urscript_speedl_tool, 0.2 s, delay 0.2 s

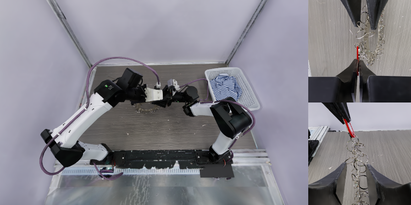R -18 650 388, -99 -14 -2, -3 5 100, 32. L -74 591 368, 48 79 39, 5 42 -91, 4. Camera 856, -2 87 49, 100 3 0

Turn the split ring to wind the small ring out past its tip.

speedl(in_tool([0.010, -0.004, 0.003, 0.01, -0.21, -0.01]), a=5) # right
rq_move(162) # right
speedl(in_tool([-0.008, 0.003, -0.002, 0.15, 0.27, -0.40]), a=5) # left
rq_move(255) # left
